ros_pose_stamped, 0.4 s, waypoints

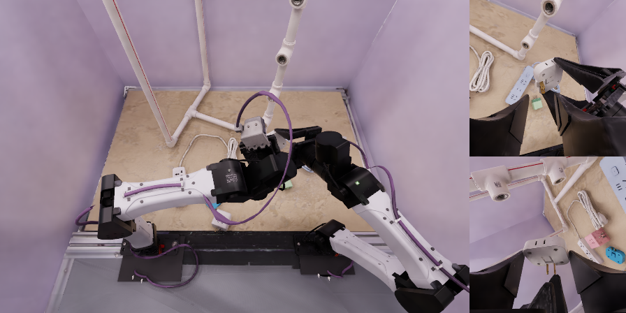R 259 -129 280, 81 35 -47, -48 -5 -88, 71. L 220 -93 297, 91 -23 -34, -4 -88 46, 42. Camera -108 10 855, 48 0 -88, 0 -100 0
right_pose: {position: {x: 0.2591, y: -0.1294, z: 0.2801}, orientation: {x: -0.680, y: 0.520, z: -0.252, w: 0.451}}
right_gripper: {position: 0.0711}
left_pose: {position: {x: 0.2205, y: -0.0929, z: 0.2972}, orientation: {x: 0.811, y: 0.112, z: 0.533, w: 0.212}}
left_gripper: {position: 0.0421}

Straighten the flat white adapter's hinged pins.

right_gripper: {position: 0.0300}
left_pose: {position: {x: 0.2313, y: -0.0955, z: 0.2859}, orientation: {x: 0.820, y: 0.097, z: 0.525, w: 0.209}}
